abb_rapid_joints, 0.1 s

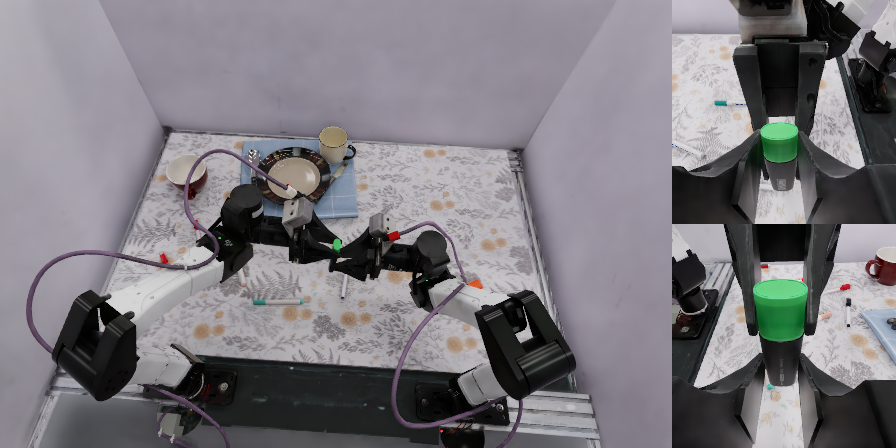R joints 27 88 33 64 -62 10, 242 -6 196, 1 100 6, 100 -1 -3, 25. L joints -30 78 50 19 60 6, 244 -4 249, 0 -100 -8, -100 0 3, 26. Camera -132 -20 943, 53 2 -85, 7 -100 1
T_ROB_R: MoveAbsJ [27.2,87.9,32.8,64.0,-61.8,10.0], vmax, fine, tool0;
T_ROB_R: g_MoveTo 25.2;
T_ROB_L: MoveAbsJ [-29.8,78.3,50.3,19.0,60.4,6.0], vmax, fine, tool0;
T_ROB_L: g_MoveTo 26.0;

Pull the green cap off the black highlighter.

T_ROB_R: MoveAbsJ [27.3,91.9,31.3,57.5,-63.4,10.6], vmax, fine, tool0;
T_ROB_R: g_MoveTo 0.0;
T_ROB_L: MoveAbsJ [-29.8,77.0,53.7,26.7,61.3,6.4], vmax, fine, tool0;
T_ROB_L: g_MoveTo 0.0;
